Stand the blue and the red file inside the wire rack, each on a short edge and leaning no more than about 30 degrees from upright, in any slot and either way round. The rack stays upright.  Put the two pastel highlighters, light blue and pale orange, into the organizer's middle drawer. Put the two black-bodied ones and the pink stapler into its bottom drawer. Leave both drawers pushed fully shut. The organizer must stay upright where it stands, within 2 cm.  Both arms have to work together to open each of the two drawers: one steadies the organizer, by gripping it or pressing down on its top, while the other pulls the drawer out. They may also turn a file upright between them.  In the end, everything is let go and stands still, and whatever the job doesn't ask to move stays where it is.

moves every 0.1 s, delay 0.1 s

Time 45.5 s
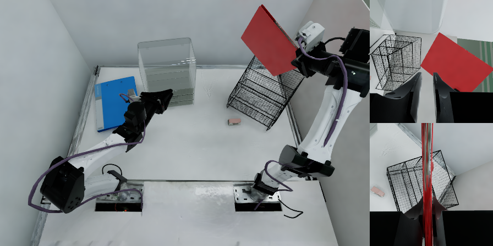C561 R593626381467545583571455553006 L482668379540509591497401511014

R517514492496494486495 L472538501488503521500
R516514492495495487495 L470533501488504521494
R515513491495495488495 L469528502488505520494
R511510491495496490495 L471520503489505518500
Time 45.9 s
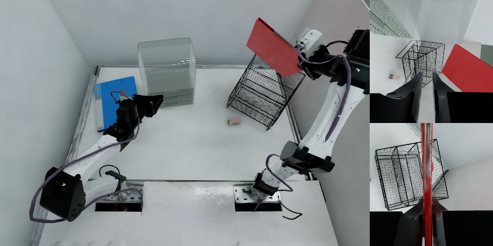C561 R599629381470551581562446557006 L471679379536528589515404524007

R510510491495496492495 L469515504490506518500
R508509491495497493495 L468515503489507518500
R506508492496497495495 L470514504490507517500
R505508492496498496495 L467518507489507517500
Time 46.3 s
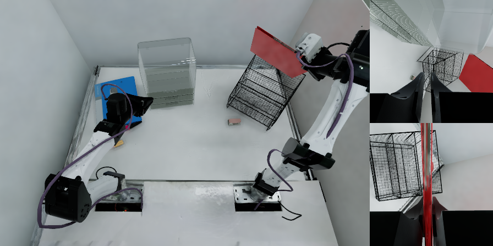C561 R603631381473555579555441560006 L459681381531541586528410533007

R504507492496498498495 L468523508487508518500
R502507492496499499495 L467524510487508517500
R501507493496499500495 L465523513488508517500
R499506493496499500495 L465522514490509517500
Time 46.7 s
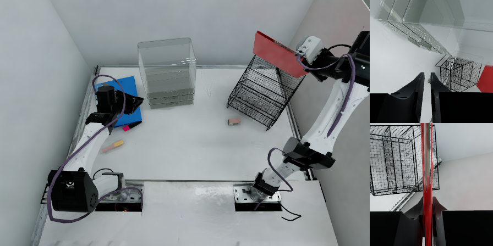C561 R605632381474556579551439560006 L448686383526555579541419542007

R499506493496499501495 L463523517490509518500
R499506493496500502495 L462524519491509518493
R498506493496500502495 L461523520492509518493
R497505493496500502495 L460523521493509518500
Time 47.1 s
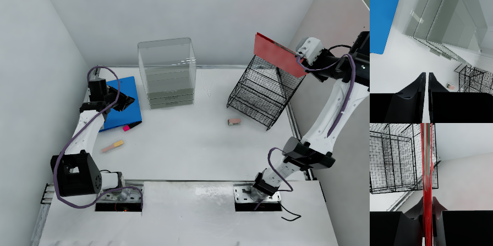C561 R606632381474556579550438561006 L436692388520566572555431548000

R497505493496500502495 L471518516495507513500
R497505493496500503495 L470518518495507513500
R497504494496500503495 L467519519495507514500
R498503496498500502495 L459521524495507517500
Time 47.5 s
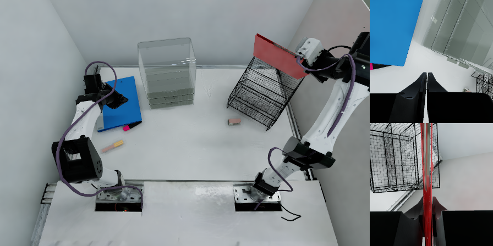C561 R606633379474558577551440562006 L428696392516572567565441548000

R498501497 L465519520496505514500
R498501498 L465522518495505515500
R498501499 L463522518494505516500
R498500499 L455524523494506518500
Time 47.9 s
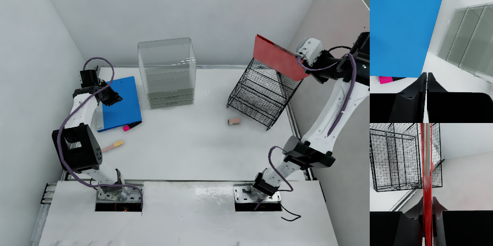C561 R606633379474559577551441563006 L420701397511576564573450546000

R498500499 L462522518495504514500
R498499499 L461524516494504515500
R498498499 L460524516493505515500
R498496499 L454525521493506517500
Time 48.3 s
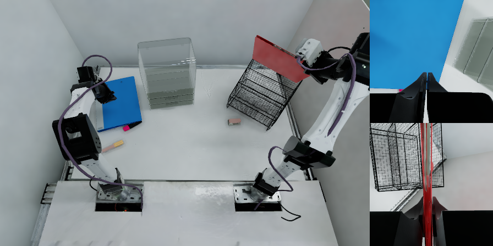C561 R606635379473560576552443564006 L411706401504580560580461546000

R498495500 L461523517494505514500
R498495500 L460527512493505515500
R499496501 L460527512492506515500
R499497501 L456527516493506516500
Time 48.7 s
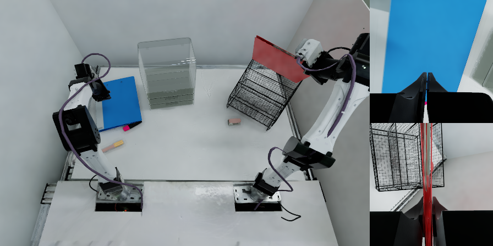C561 R605634378473559576551442563006 L401711405498583556586473543000

R500498502 L460525513493504514500
R500498502 L465525508493504513500
R501499502 L469521507494504512500
R501499502 L470519509495504511500
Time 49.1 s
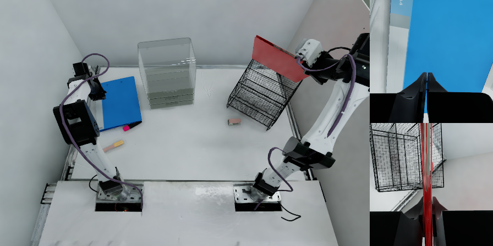C561 R605634379473559576551442563006 L393716408491585552590485540000

L471519508495503510500
L474519507495502508500
L477517506495502507500
L479515505496501506500
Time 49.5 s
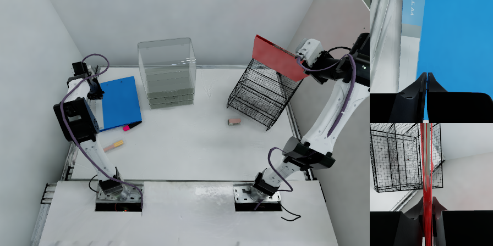C561 R605633379473558577551441563006 L388719410487585550592492538000

L480515504496501506500
L480515504496501506500
L480516504496501506500
L483515504496501505500
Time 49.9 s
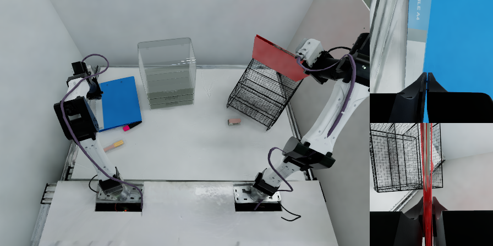C561 R605633379473558577551441563006 L386720411485586549593496537000

L486513503497500504500
L487511502497500503500
L488510502498500502500
L489510502498500502500
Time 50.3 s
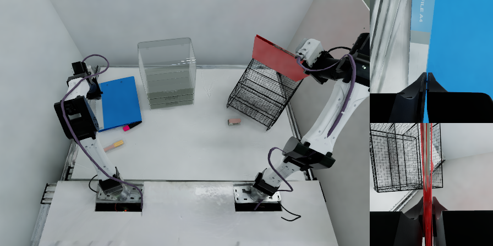C561 R605633379473558577551441563006 L385721411484586549593497536000

L489511502498499502500
L491511502498499502500
L494507501
L497502502
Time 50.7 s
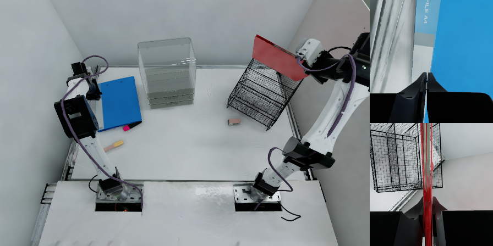C561 R605633379473558577551441562006 L383724411482587546593499537000

L498497503
L499496503
L499498502
hold
